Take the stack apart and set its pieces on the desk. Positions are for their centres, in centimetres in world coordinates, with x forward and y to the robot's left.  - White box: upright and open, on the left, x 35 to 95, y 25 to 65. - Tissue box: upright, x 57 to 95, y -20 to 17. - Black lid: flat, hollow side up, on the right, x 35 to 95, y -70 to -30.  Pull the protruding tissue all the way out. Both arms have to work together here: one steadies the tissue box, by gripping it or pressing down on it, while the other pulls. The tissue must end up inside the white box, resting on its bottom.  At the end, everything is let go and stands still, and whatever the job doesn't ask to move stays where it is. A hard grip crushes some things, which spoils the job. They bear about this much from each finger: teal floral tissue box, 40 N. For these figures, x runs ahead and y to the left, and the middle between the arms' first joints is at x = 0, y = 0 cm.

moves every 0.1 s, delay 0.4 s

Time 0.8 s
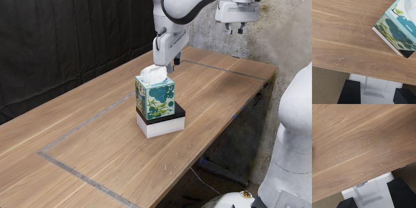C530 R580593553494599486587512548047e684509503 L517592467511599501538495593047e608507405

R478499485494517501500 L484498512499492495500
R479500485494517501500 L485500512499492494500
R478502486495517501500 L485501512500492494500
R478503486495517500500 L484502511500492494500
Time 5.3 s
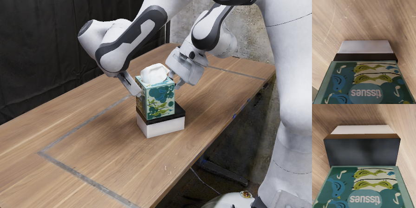C530 R518630513451585480539501408047e625516523 L486629500549585520462501592047e551524440

R496501498 L505501501
R497500499e498501495 L504501501
R498500499 L503501501
R497499498 L503501501
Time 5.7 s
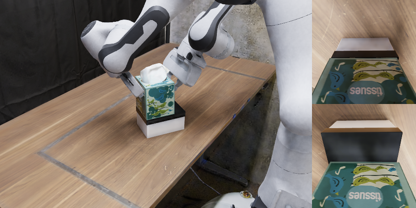C530 R516630512451585480539501408047e623517521 L488630501549585520462500593047e552524440

R498499499 L503501501
R498499499 L503501501
R498499499 L503501501
R498499499 L503501501
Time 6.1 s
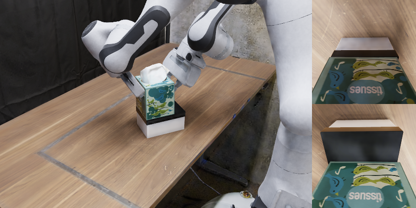C530 R515631512451585480539501408047e623517520 L488630501549585520462500592047e552523440

R498499499 L503501501
R498499499 L503501501
R498499499 L503501501
R498499499 L503501501
R498499499 L503501501
R498493499 L503494501
R498487499 L503488501
R498481499 L503483501
R499481498 L504483500
R498490499 L503491500
R498497499 L503498500
R498500499 L503501501
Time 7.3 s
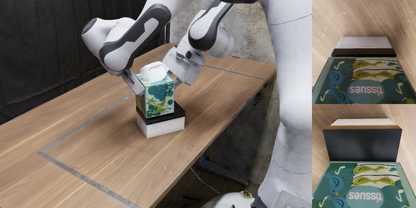C530 R515628512451585480539501408047e624517520 L488627501548585521461500592047e553522439

R498499499 L503500501
R497498499 L502499501
R497498499 L502499501
R497498499 L502499501
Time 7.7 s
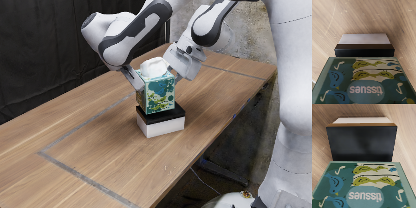C530 R515625512451585480539500408047e627515519 L488624501549585520462500592047e555521438

R498498499 L503499501
R498498499 L503500501
R498498499 L503500501
R498498499 L503500501
R498498499 L503499501
R498498499 L503499501
R492498513500498500500 L498499513500498499500
R487498527500496500500 L494499524500495499500
R483498537499494500500 L491499533500494500500
R487499525499495500500 L494500523500496500500
R488498521500496501500 L494499520500496499500
R486497524500495501500 L493499523500495499500
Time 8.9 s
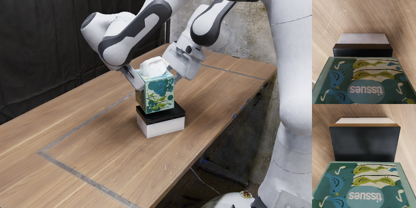C530 R514624515452585479541501409047e627515519 L488624503548585522459500591047e554522439

R484498533500494500500 L491499531500495499500
R488499525499496499500 L494500524500497499500
R488498521500496500500 L494499521500496499500
R486498523500495501500 L493498523500495499500
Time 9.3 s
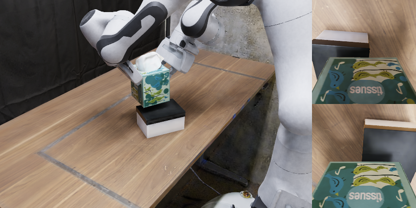C530 R510624527453585476547501412047e624517524 L484624513546585525452500588047e551525443

R483498533499494500500 L491498532500494500500
R488499524499496500500e490508507 L494500524500496500500
R487500520500496500500e489509505 L493501521500497499500
R486501522500495501500 L492501523500496499500
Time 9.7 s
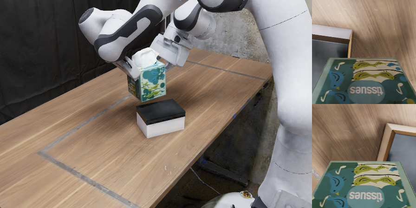C530 R505624538455585472553501415047e621519529 L480624522545585528446500584047e548530446

R483503532499494500500 L490502532500494499500
R489503525499495500500 L495503525500496500500
R489508518500496500500 L494509519501497500500
R488514517501496500500 L493515519500496499500
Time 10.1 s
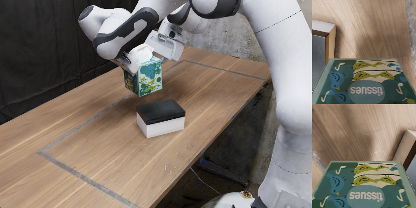C530 R500624549457585469559500419047e618523533 L477624532542585531441500581047e546535450

R485521525500495500500 L491521527500495500500
R490514518499497500500 L495514521
R491514512499497500500 L496514515501497500500
R491519510500497501500 L495519513501497499500
